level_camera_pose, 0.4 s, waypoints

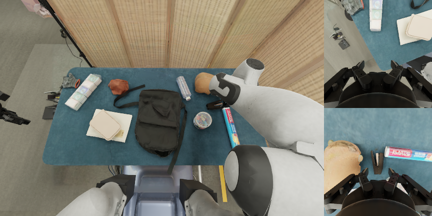R 370 727 331, 2 100 -2, 18 -2 -98, 66. L -656 584 170, 0 100 0, 90 0 -43, 85. Camera 835, 1 93 36, 100 -1 0
R593682333502600498518498402066 L336646292500600500590500457085

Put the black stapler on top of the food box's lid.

R593702332500600500519500402066
